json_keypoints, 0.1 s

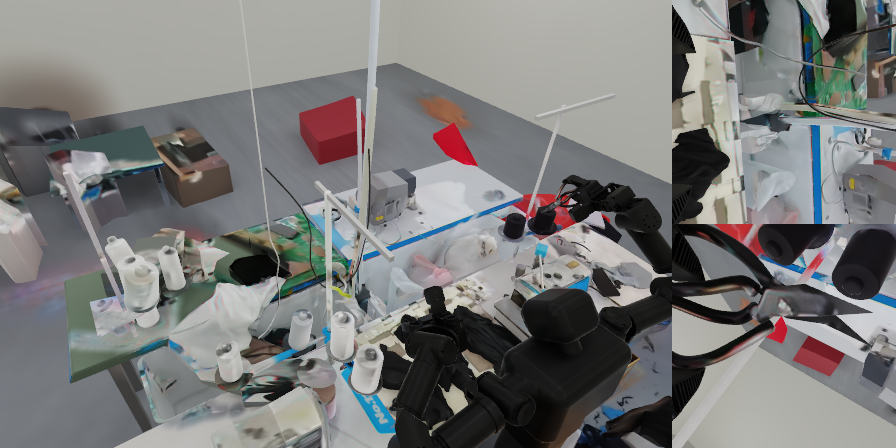R 427 -544 510, 84 -36 -40, 52 38 77, 68. L 368 226 291, 80 -13 -59, -15 -99 2, 94. Camera -289 914 1371, 69 -40 -61, -51 -86 0
{"right": {"points": [325.2, -500.8, 557.7, 403.7, -560.4, 476.4, 449.4, -527.2, 543.7]}, "left": {"points": [271.6, 241.3, 361.5, 359.3, 169.2, 292.2, 376.1, 282.4, 290.4]}}

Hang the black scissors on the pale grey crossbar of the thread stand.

{"right": {"points": [340.0, -462.9, 595.7, 435.3, -522.1, 547.0, 456.8, -494.6, 578.4]}}
